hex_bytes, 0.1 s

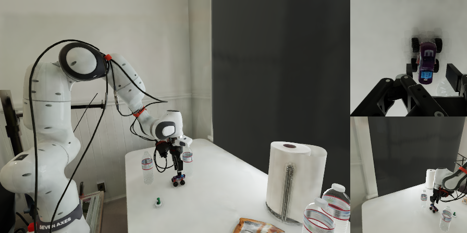R -10 452 715, 2 100 2, -28 -1 96, 53. Camera 533, -1 19 98, 100 5 0

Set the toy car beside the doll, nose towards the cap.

7FB8018247FC8007F468C
